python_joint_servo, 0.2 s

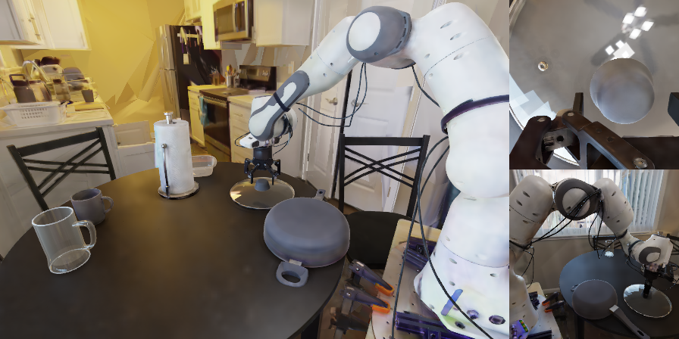R joints -28 41 11 -99 -10 138 -128, 634 -201 51, 0 1 -100, -89 -45 0, 82. Camera 129 577 527, 52 -75 -41, -82 -57 -1
arm.servo_j([-0.492, 0.711, 0.198, -1.727, -0.173, 2.402, -2.236])
arm.gripper.move(0.082)

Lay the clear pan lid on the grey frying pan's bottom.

arm.servo_j([-0.485, 0.739, 0.191, -1.702, -0.179, 2.407, -2.232])
